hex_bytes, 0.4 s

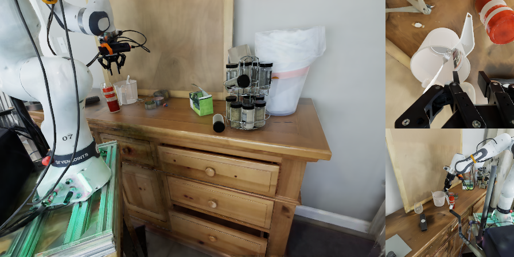R -431 158 1031, -18 93 33, -86 1 -51, 34. Camera 352, -4 46 89, 100 8 0

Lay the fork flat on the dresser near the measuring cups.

66B70F8899367E6AE69C1
